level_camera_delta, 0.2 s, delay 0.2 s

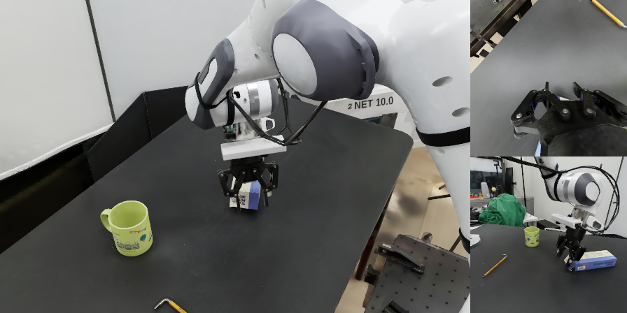R 41 697 681, 13 91 -40, -98 7 -16, 61. Camera 751, 0 63 78, 100 0 0

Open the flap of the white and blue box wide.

R501484496524462495526
